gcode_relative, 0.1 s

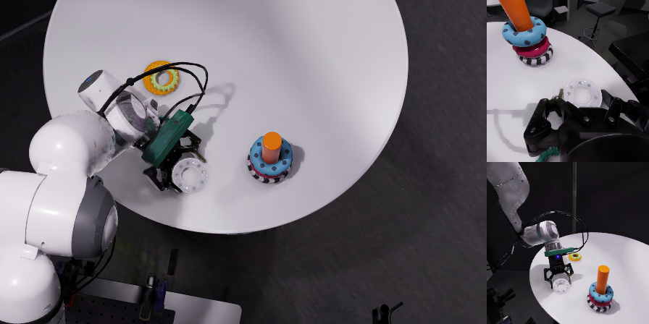R 460 -151 10, -32 -63 -70, -90 43 2, 88. Camera 134 -333 1497, 25 4 -97, 17 -99 0

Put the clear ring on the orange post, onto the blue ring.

G91 G1 X0.5 Y0.2 Z-0.2
